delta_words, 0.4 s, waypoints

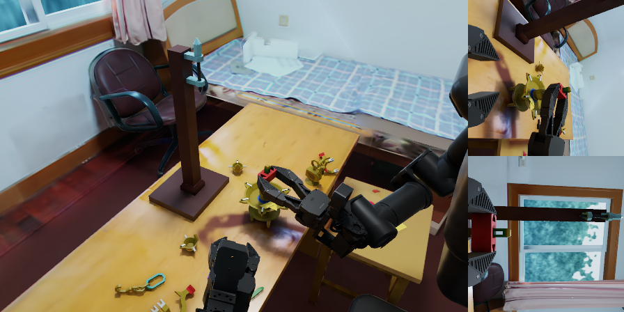R 87 595 685, -74 -17 65, 66 0 76, 50. L 3 597 456, 8 38 92, 97 19 -17, 43. Camera 760, 0 61 79, 100 0 0

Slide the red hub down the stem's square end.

R right 1 down 17 away 1 tipaway 0 close 3 L right 0 tipaway 0 open 1
